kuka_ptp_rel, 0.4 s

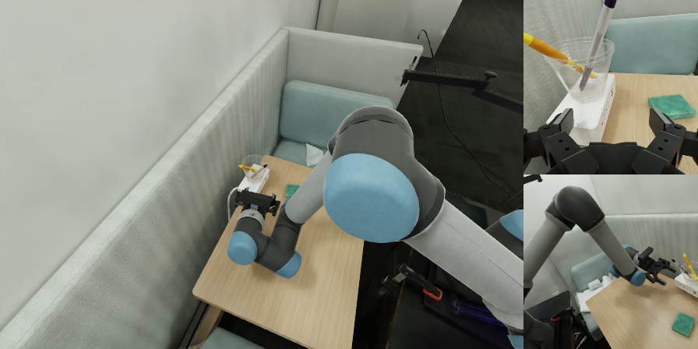R joints -168 -27 102 -186 -156 70, 612 35 109, 33 -87 -38, -94 -34 -4, 85. Camera 362 502 817, 31 -58 -75, -85 -53 6

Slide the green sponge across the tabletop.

PTP_REL {A1 -0.69, A2 -4.01, A3 4.01, A4 6.97, A5 3.15, A6 10.37}
GRIP(84.9)
